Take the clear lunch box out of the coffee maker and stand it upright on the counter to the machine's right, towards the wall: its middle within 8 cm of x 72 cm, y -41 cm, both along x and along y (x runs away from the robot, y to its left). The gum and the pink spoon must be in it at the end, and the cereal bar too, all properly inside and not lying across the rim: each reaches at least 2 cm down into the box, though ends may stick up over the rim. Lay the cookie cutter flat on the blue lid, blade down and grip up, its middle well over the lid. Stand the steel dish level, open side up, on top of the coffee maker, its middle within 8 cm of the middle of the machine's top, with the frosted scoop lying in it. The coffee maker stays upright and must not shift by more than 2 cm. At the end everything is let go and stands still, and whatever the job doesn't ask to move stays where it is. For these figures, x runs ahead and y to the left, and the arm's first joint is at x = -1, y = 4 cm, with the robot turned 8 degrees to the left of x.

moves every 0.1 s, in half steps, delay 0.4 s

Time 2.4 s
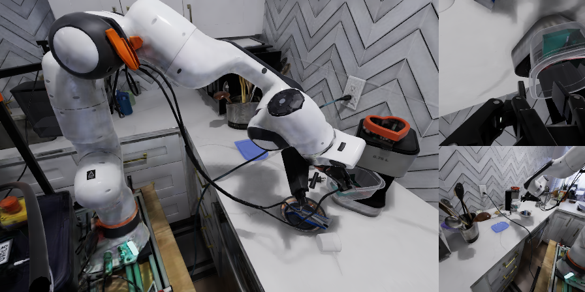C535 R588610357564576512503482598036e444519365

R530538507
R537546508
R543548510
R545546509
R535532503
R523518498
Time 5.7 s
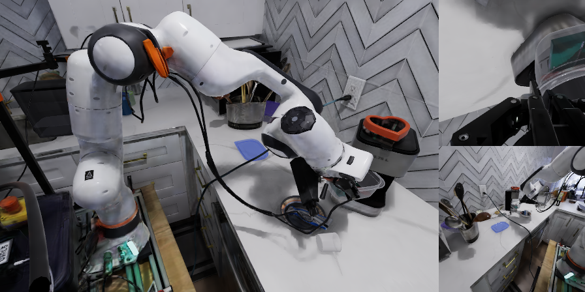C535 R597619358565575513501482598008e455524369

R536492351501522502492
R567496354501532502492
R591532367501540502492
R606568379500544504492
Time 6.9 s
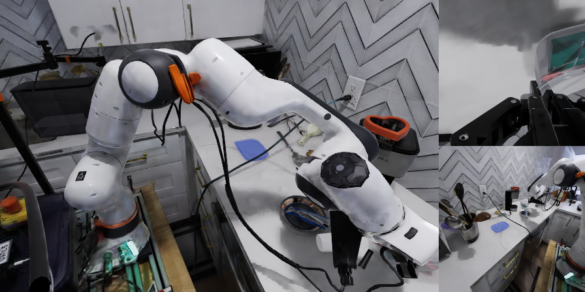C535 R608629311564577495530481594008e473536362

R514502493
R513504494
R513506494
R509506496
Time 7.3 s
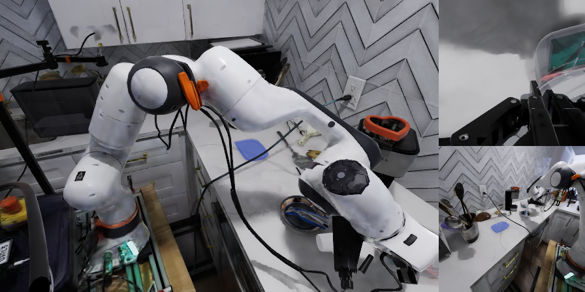C535 R609631310565576494531481593008e475538362

R507504496
hold
hold
hold
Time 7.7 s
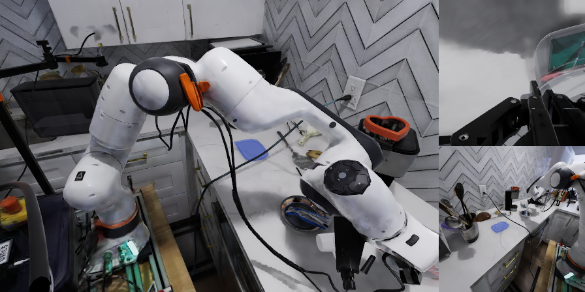C535 R610631310565576493531481593008e476539362

hold
hold
hold
hold
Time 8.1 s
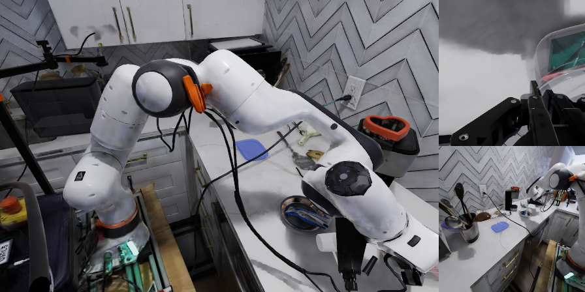C535 R611631309565575493531482593008e477540362

hold
hold
hold
R496498502500500500528
R496498502500500500528
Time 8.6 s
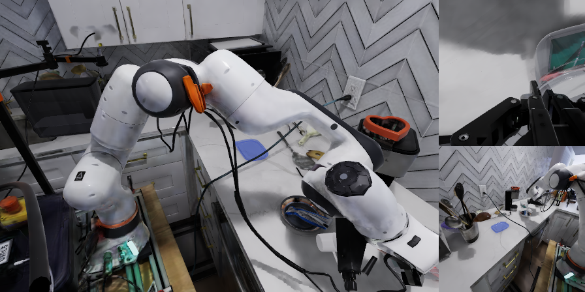C535 R611631309565575493532481593008e477540362

R496498502500500500527
R497500504500500500517
R478478506500500500508
R461456508
R451420526497490504500
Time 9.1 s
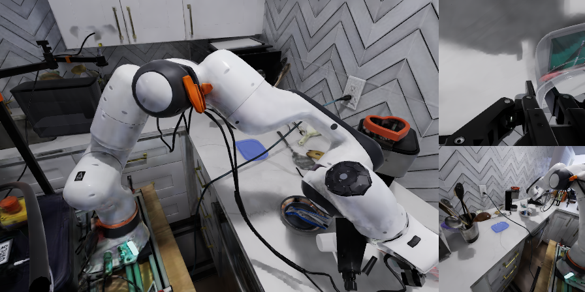C535 R611631309565575493532481593023e477540362

R442392546494480505500
R448372572491466509500
R456364593491454513500
R462364599490450516500
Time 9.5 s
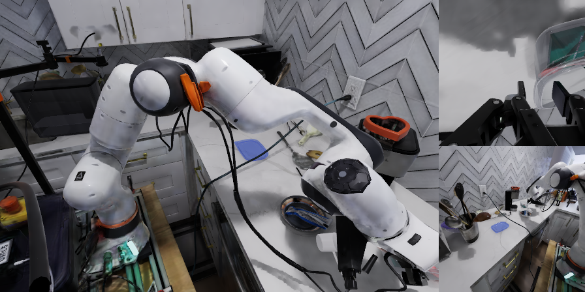C535 R611628309566575492532482593036e475538362

R467368596488448517500
R472370594486448516500
R481372589483448515500
R489374590481446516500
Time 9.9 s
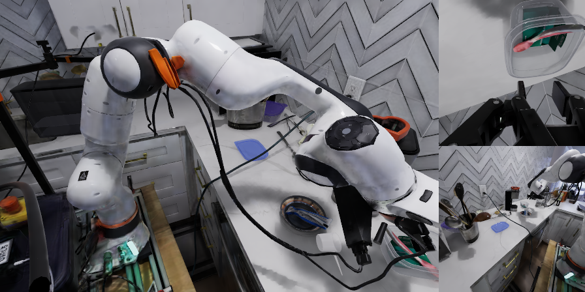C535 R608604320565576500513489598036e463529363

R496376591478444515500
R505382596477440516500
R512388601474436515500
R530430608474436515500
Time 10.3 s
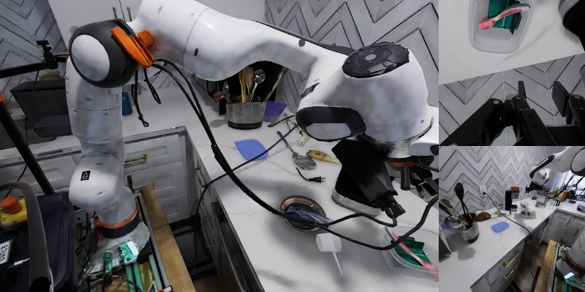C535 R606585333561579510491494599036e455524363

R550474607473440513500
R559520585475450512500
R563546565477460511500
R548546530482474509500
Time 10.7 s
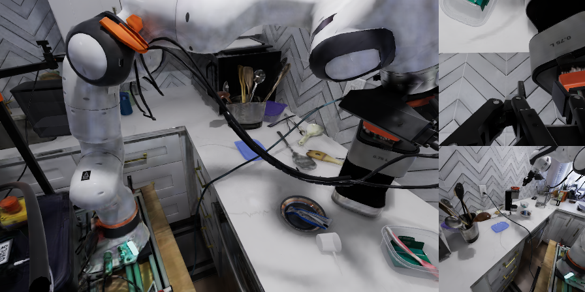C535 R604562352551583522459501591036e456524364

R532532507487484506500
R516518492491490504500
R505508488495494504500
R501506493495494504500
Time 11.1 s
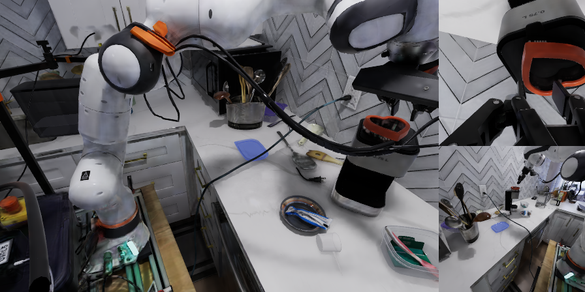C535 R610562365544587524442507581036e464529366

R500508496495494504500
R502510499497494504500
R504510500
R502508499
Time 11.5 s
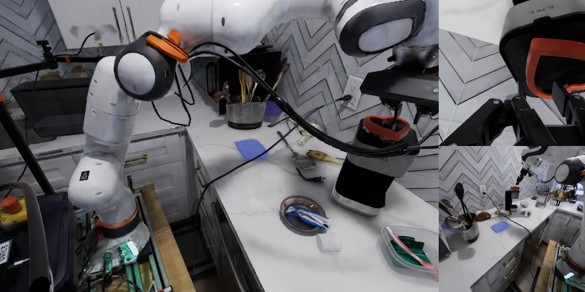C535 R613564365542588523440508579036e469533366

hold
hold
R498496501
R496496502
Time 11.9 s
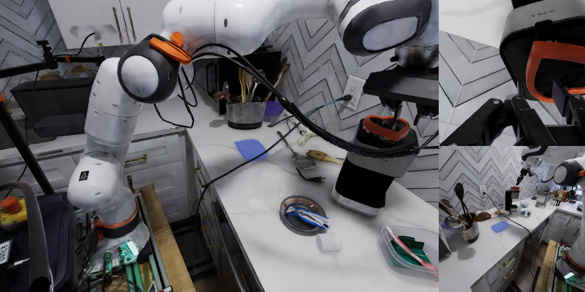C535 R613566365540589523437508578036e470534366

hold
hold
hold
R504512503
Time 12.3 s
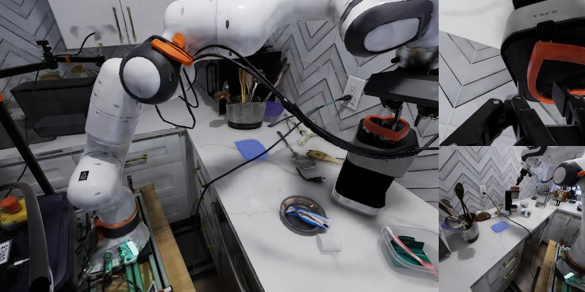C535 R613566365540589522437509577036e471534366

R510526506502502499500
R515538508
R520548508
R526548507502502495500
R527548509504502494500
R521534507504502494500
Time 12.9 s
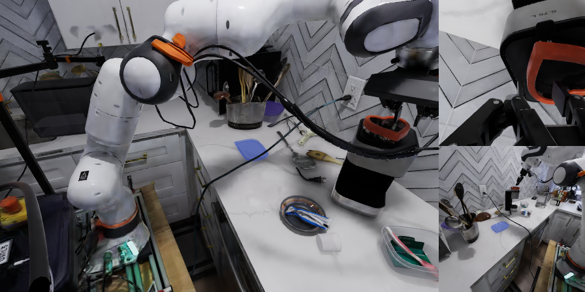C535 R613567365539589523437508577036e471535366

R513520505502502495500
R510508502
R508502503
R506500504
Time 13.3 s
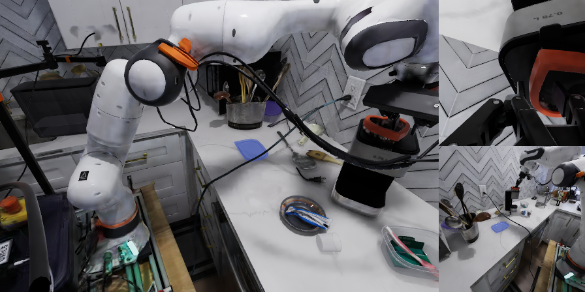C535 R616573366539589523437508578036e472536366

R506502504
R504502503
R500504504
R497502504
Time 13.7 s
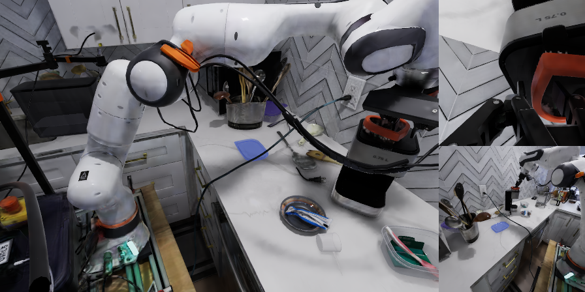C535 R617575366540589523438508578036e473536366

R495498503
R494496501
R495496498
R496496497
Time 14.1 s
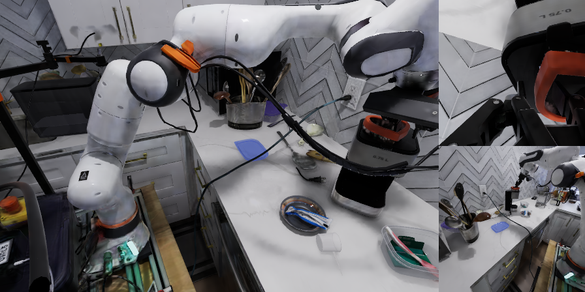C535 R618575366542588523438509578036e473536367

hold
hold
hold
hold
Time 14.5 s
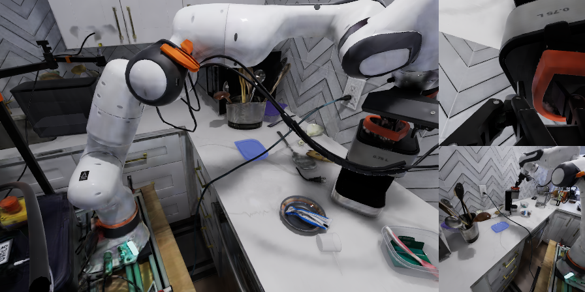C535 R618575367542588523438509578036e472536367

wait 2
R500500500500500500464
R500500500500500500464
R500500500500500500467
R500500500500500500477
R500500500500500500487
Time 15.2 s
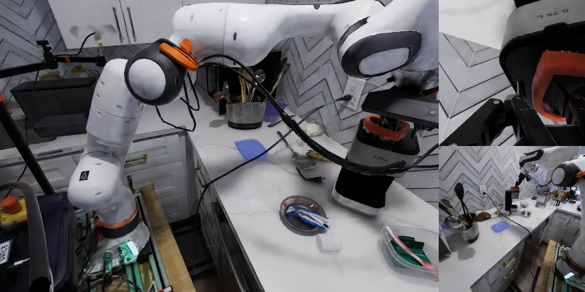C535 R617575367542588523438509578035e472535367

R500500500500500500488
R500500500500500500488
R500500500500500500488
hold
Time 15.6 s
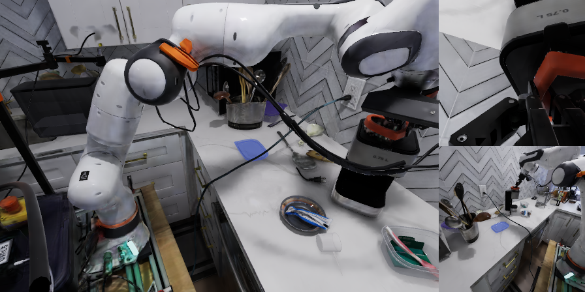C535 R617575367542588523438509578012e472535367

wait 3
R489474505
R478446509
R443436543501506502490
R410434575500512504490
R379450604499518507490
R362462619499522507490
R354488620500524504490
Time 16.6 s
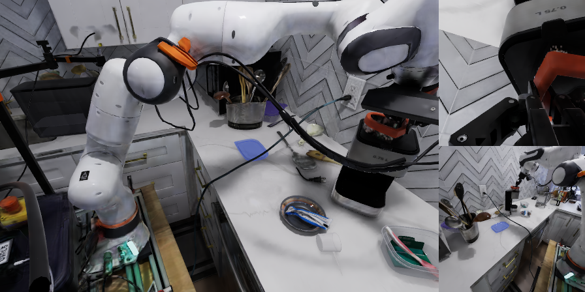C535 R616571368543587524438509578012e468533368

R350510616500524504490
R353542610499522503490
R357564603499520503490
R367588596500518500490
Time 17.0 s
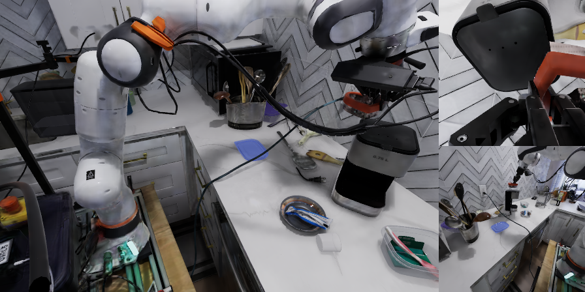C535 R603563383542588521443508582012e457525370

R374600588499516498490
R385612579499514498490
R390616572498514496490
R399618567500512496490
